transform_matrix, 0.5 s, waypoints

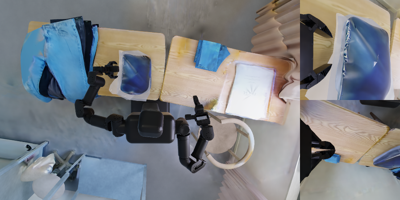R 179 -370 151, 76 14 -64, 63 11 77, 0. L 403 287 38, 1 -41 -91, -100 -3 0, 94. Camera 350 -2 1600, -13 0 -99, 0 -100 0
right matrix: -0.173 0.630 0.757 0.179 0.985 0.108 0.136 -0.370 0.004 0.769 -0.639 0.151; gripper: 0.000
left matrix: 0.025 -1.000 0.009 0.403 -0.910 -0.026 -0.414 0.287 0.414 0.002 -0.910 0.038; gripper: 0.094

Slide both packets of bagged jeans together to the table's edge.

right matrix: -0.173 0.631 0.756 0.179 0.985 0.108 0.136 -0.370 0.004 0.768 -0.640 0.151
left matrix: 0.024 -1.000 0.011 0.405 -0.909 -0.026 -0.415 0.282 0.415 0.000 -0.910 0.025
